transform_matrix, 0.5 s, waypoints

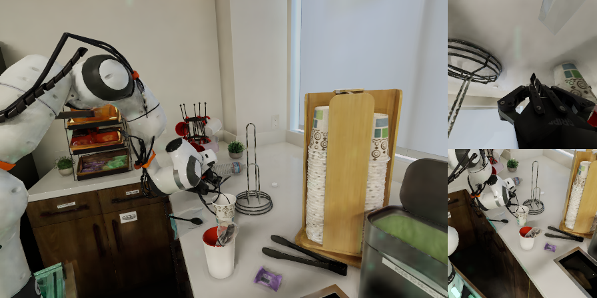R 687 286 65, 63 26 -73, -37 93 1, 11. Camera 161 -549 503, 55 79 -27, 81 -58 -7
matrix: -0.677 -0.373 0.634 0.687 -0.266 0.928 0.262 0.286 -0.686 0.009 -0.727 0.065; gripper: 0.011

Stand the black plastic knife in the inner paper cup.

matrix: -0.701 -0.380 0.604 0.668 -0.286 0.925 0.250 0.279 -0.654 0.002 -0.757 0.082; gripper: 0.000
